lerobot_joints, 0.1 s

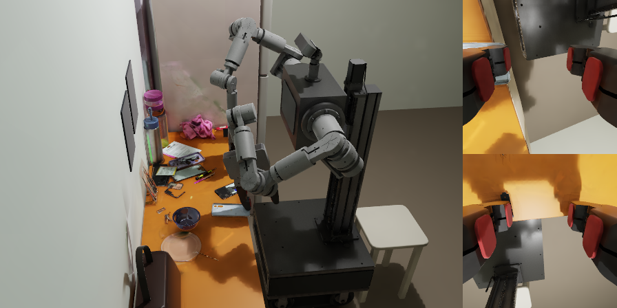R joints 28 96 120 84 -41 49 56, 302 -212 24, -3 -12 -99, -7 -99 12, 106. L joints -139 -101 155 -99 -69 123 -2, 215 155 39, -31 4 -95, -94 16 31, 106. Camera 493 1561 1273, -8 -82 -56, -99 10 0
{"right_j1.pos": 27.9, "right_j2.pos": 96.1, "right_j3.pos": 120.1, "right_j4.pos": 84.2, "right_j5.pos": -40.6, "right_j6.pos": 48.6, "right_j7.pos": 55.7, "right_grip.pos": 100, "left_j1.pos": -139.1, "left_j2.pos": -100.8, "left_j3.pos": 154.5, "left_j4.pos": -98.8, "left_j5.pos": -68.8, "left_j6.pos": 123.3, "left_j7.pos": -1.8, "left_grip.pos": 100}

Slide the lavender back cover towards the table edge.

{"right_j1.pos": 27.9, "right_j2.pos": 96.1, "right_j3.pos": 120.1, "right_j4.pos": 84.2, "right_j5.pos": -40.6, "right_j6.pos": 48.6, "right_j7.pos": 55.7, "right_grip.pos": 100, "left_j1.pos": -138.8, "left_j2.pos": -101.0, "left_j3.pos": 154.1, "left_j4.pos": -98.4, "left_j5.pos": -69.3, "left_j6.pos": 123.2, "left_j7.pos": -3.3, "left_grip.pos": 100}
